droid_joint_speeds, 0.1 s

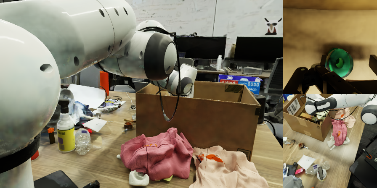R joints 15 75 3 -48 15 120 73, 722 276 38, -12 26 -96, 91 41 0, 75. Camera 8 -257 469, 68 68 -27, 71 -71 0

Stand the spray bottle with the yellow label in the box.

[-0.02, -0.57, -0.03, -0.41, 0.01, -0.16, 0.02, 0.13]
